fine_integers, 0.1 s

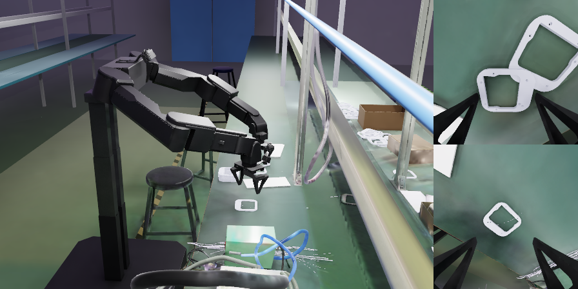R 525 -243 85, 0 0 -100, 71 -70 0, 99. L 556 190 15, 2 -6 -100, -80 -60 2, 99. Camera 560 -1766 809, -10 93 -34, 99 10 0
52486,-24263,8482,28983,12089,38,9887,55572,19025,1485,27722,-13820,680,9915

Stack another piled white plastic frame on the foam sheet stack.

52347,-24204,8281,29074,12085,-59,9996,55594,19069,1480,27735,-13807,680,9832
